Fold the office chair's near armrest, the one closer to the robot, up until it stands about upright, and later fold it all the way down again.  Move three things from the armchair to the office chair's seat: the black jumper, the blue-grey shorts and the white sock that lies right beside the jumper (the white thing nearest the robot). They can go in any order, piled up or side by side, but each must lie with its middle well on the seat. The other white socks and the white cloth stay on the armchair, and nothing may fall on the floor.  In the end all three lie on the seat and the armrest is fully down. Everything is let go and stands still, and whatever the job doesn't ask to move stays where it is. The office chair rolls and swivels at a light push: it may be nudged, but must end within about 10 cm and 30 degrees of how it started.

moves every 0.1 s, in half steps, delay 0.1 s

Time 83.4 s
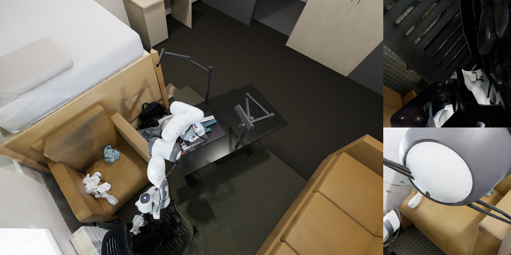C559 R414896268487594467507468405028e458761365

R514542492503498501490
R512546497503498501490
R512548503504498500490
R512544503
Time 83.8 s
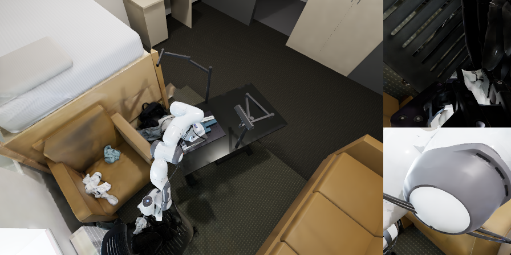C559 R416904268488594469508470405028e460769364

R511542506503498501490
R514544507
R513544505503498501490
R513544505
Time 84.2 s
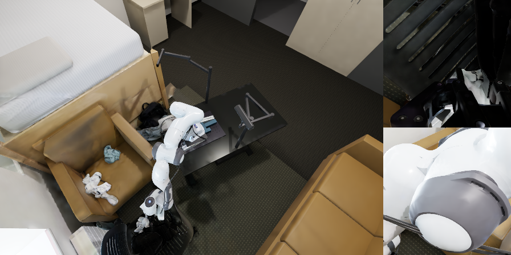C559 R420914270489595471510472405028e462777365

R513544505504498500490
R511546506
R509542505503498501490
R509536505
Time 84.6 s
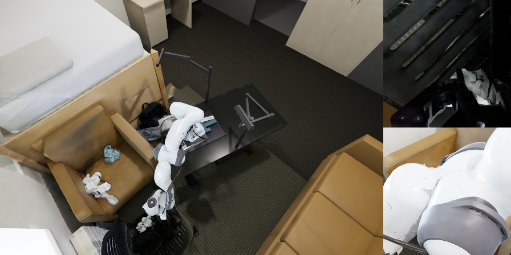C559 R422922271489596473511474404028e463784366

R505520502
R500506500
R497498499
hold
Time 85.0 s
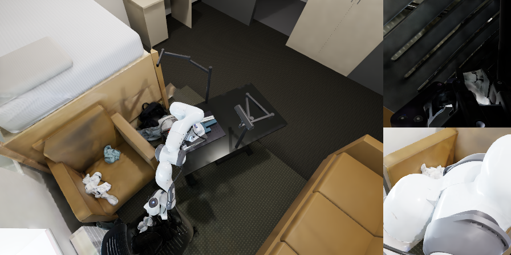C559 R423925272489596473511474404028e464789367

hold
hold
hold
hold
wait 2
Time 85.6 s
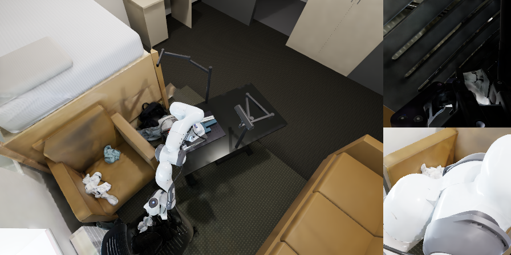C559 R423925272489596473511474404028e464788367

R500500500502500499521
R500500500502500499521
R499500498500500500521
R501500497500498500513
